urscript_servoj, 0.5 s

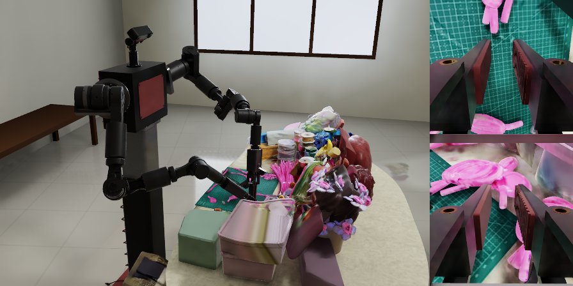R joints -85 72 85 -107 32 50 -5, 581 -138 31, 62 45 -64, 65 -76 10, 22. L joints 11 102 -37 -30 -66 69 -53, 527 -70 26, 5 -30 -95, -8 -95 29, 21. Camera 939 -1677 888, -32 88 -34, 94 34 0
servoj([-1.4793, 1.2649, 1.4879, -1.8665, 0.5518, 0.8729, -0.0944]) # right
rq_move(188) # right
servoj([0.1855, 1.7756, -0.6472, -0.5312, -1.1458, 1.1994, -0.9316]) # left
rq_move(194) # left

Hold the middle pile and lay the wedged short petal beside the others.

servoj([-1.4793, 1.2649, 1.4847, -1.8598, 0.5503, 0.8669, -0.0964]) # right
rq_move(227) # right
servoj([0.1869, 1.7664, -0.6519, -0.5307, -1.1484, 1.1982, -0.9303]) # left
rq_move(189) # left
